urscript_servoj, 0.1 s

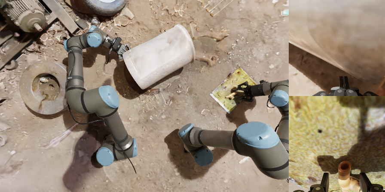R joints 32 -62 100 -93 -82 10, 377 -588 17, -19 53 -83, -94 -34 0, 50. L joints -77 -148 -59 -121 50 150, 643 142 19, -50 -78 -38, -86 49 13, 0. Camera 451 17 1110, -8 4 -100, -1 -100 -4
servoj([0.5604, -1.0809, 1.7492, -1.6296, -1.4325, 0.1683]) # right
rq_move(109) # right
servoj([-1.3396, -2.5870, -1.0236, -2.1200, 0.8651, 2.6197]) # left
rq_move(255) # left

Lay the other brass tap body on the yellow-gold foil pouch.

servoj([0.5596, -1.1253, 1.7169, -1.5525, -1.4318, 0.1676]) # right
